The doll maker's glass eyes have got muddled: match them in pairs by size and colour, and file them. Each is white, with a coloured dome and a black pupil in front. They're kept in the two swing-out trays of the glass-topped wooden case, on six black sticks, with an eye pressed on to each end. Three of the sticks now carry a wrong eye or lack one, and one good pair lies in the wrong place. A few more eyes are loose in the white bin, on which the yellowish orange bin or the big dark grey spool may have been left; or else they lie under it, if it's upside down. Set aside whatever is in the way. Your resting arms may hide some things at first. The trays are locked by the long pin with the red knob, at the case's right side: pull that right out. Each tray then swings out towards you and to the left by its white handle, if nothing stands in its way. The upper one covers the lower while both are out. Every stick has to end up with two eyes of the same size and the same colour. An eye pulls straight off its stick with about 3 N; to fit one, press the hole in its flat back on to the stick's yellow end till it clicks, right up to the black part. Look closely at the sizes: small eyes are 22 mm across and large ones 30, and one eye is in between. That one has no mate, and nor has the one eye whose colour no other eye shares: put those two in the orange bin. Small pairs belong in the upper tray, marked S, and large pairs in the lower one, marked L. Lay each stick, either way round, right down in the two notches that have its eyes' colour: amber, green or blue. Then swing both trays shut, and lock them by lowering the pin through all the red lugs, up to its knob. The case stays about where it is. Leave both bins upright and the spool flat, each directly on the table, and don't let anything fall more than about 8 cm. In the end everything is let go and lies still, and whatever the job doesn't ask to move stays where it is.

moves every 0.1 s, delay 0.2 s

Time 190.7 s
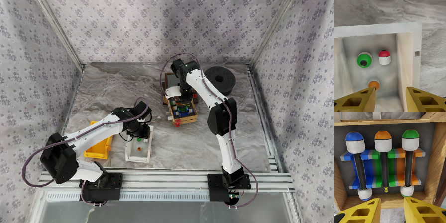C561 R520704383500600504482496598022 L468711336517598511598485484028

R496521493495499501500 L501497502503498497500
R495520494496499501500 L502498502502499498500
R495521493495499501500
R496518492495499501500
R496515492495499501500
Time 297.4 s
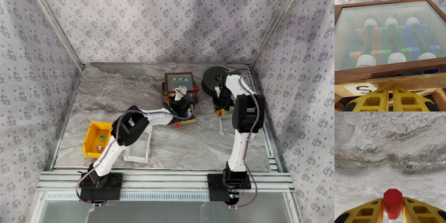C561 R570722371499598478600501498016 L516718402504545589600502495002

R500504500 L497496502503491500500
R500503500 L499496504503492500500
R500503500 L502495505504493499500
R500503500 L500495505504493498500
R500503500 L498494504505494498500
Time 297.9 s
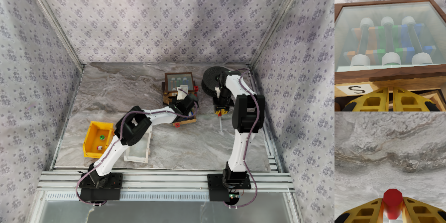C561 R570722371499598478600501498016 L518718402500546589600503498002

R500503500 L496493504505494498500
R500503500 L495493504505494498500
R500503500 L496493504505494498500
R500503500 L496493504505494498500
R500503500 L495493504505494499500
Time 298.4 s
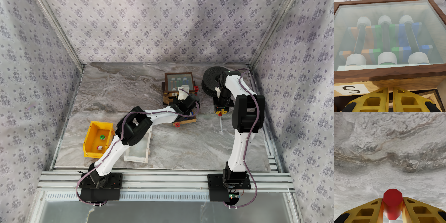C561 R570722371499598478600501498016 L518719402500546589600503499002

R500503500 L496493504504495499500
R500503500 L496494504504496499500
R500503500 L496494504503497499500
R500503501 L496494503503497499500
R500502501 L496494503502498499500
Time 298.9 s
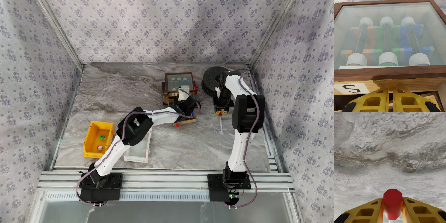C561 R570722371499597478600501498016 L518719402497544590600502502002

R500502501 L496494503502498499500
R500502501 L497495503
L497495503
L497495503
L497495503
L494491496501498500500
L490486489
L494480481501499500500
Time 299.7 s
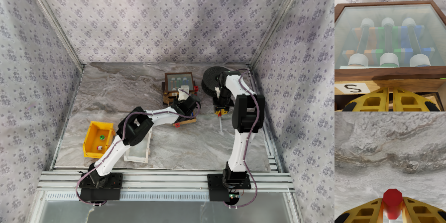C561 R570723371499597478600501498016 L518718402496544590600502503002

L498475473500502499500
L508466473500513496500
L513463475499523494500
L512469473498531496500
L512476472497537499500
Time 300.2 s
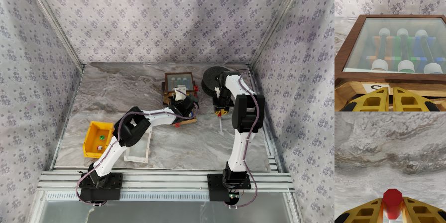C561 R570723371499597478600501498016 L512711399494538592600500507002

L507487471496540502500
L505494471496541504500
L506498469496543505500
L508500466496544504500
L509501463496545504500
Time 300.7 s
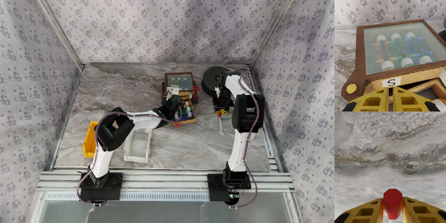C561 R570723371499597478600501498016 L505707394521540589597501477002

L508502462496545503500
L508503460496545503500
L507505457496545503500
L505510453495545503500
L504514450494545503500
